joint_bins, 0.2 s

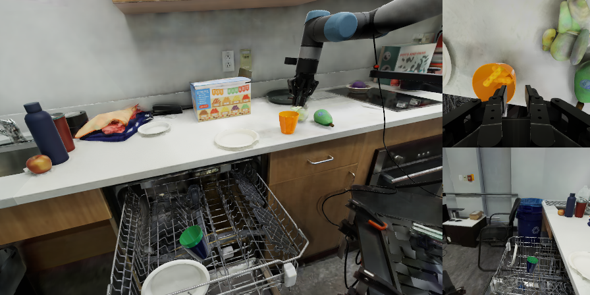R joints -234 -65 78 -102 -81 -9, 523 -431 121, 11 12 -99, -70 -70 -16, 26. Camera 444 457 366, 39 -80 -45, -91 -41 -7

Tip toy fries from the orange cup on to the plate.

129 129 132 123 128 129 78
